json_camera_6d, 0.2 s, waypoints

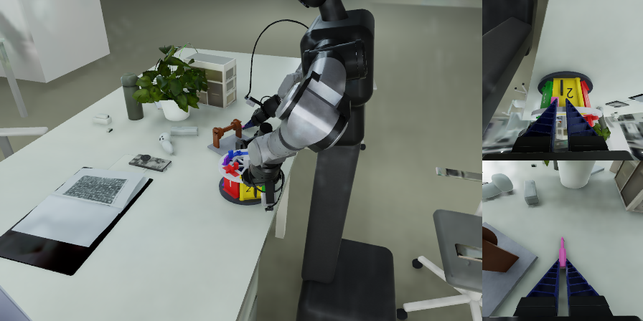R 14 -162 1770, -77 40 50, 25 -52 81, 14. L 55 86 1235, -9 45 89, -98 10 -15, 19. Camera 834, 0 -84 -54
{"right": {"position": [0.014, -0.162, 1.770], "rotation": [-0.588, -0.750, -0.302, 0.249, -0.524, 0.815], "gripper": 0.014}, "left": {"position": [0.055, 0.086, 1.235], "rotation": [0.156, 0.885, -0.439, -0.984, 0.100, -0.148], "gripper": 0.019}}

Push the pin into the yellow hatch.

{"right": {"position": [0.013, -0.175, 1.761], "rotation": [-0.586, -0.751, -0.303, 0.248, -0.522, 0.816], "gripper": 0.000}, "left": {"position": [0.055, 0.086, 1.235], "rotation": [0.155, 0.885, -0.439, -0.984, 0.100, -0.147], "gripper": 0.020}}
